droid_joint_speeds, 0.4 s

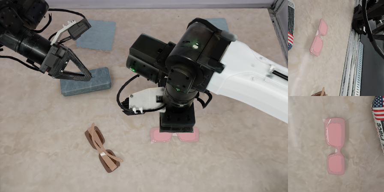R joints 58 113 113 -88 1 -32, 206 -83 191, 3 2 -100, 100 -2 3, 66. L joints -23 111 98 -71 61 26, 296 115 229, -30 -82 -48, -65 -20 74, 22. Camera 1 -11 701, 45 -2 -89, -2 -100 1

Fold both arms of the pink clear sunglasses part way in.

[0.00, 0.00, -0.01, 0.00, -0.01, 0.00, 0.31, 0.00, -0.01, -0.01, 0.01, 0.01, -0.02, 0.77]
